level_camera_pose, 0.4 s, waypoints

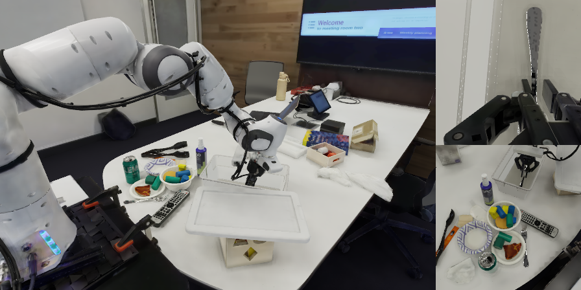R 105 612 791, -30 95 5, 23 2 97, 21. Camera 635, 0 44 90, 100 1 0
R526653448470595505523502597021

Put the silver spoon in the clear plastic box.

R527653451471595507524500597032
